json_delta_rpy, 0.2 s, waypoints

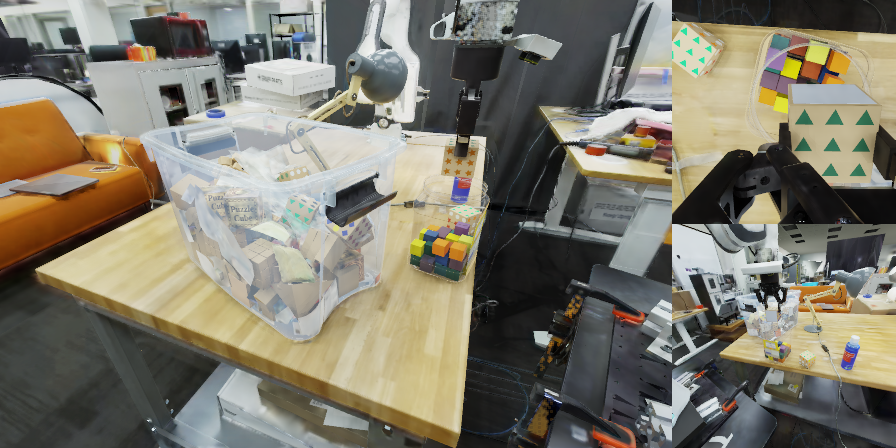R 442 -95 261, 0 0 -100, -34 94 0, 56. Camera 241 499 433, 56 -66 -49, -77 -64 -2

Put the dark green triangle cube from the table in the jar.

{"arm": {"position": {"x": 0.5, "y": -5.1, "z": -21.6}, "rotation": {"roll": 0.1, "pitch": 0.1, "yaw": 0.1}, "grip": 0.19}}
